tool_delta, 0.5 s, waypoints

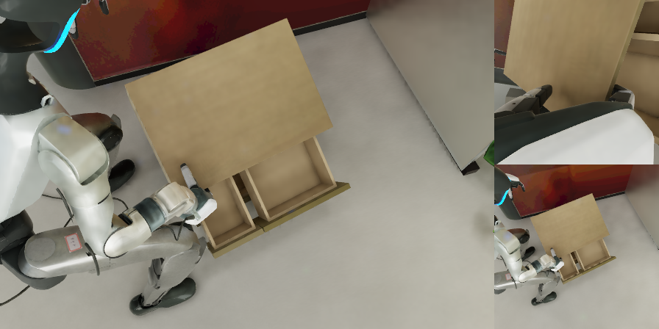R -149 999 457, -22 28 93, 40 90 -17, 88, tips -14 91 181, -10 188 173, -18 119 111, -38 113 100, -60 114 95. L -405 802 797, 9 97 -24, 46 18 87, 99, tips -3 71 183, -7 188 180, 3 113 110, 24 115 104, 44 119 101. Camera 1346, -1 90 44, 100 1 0

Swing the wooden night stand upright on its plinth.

R506503501502501498478t500503500i500498500 L500500500500499500500
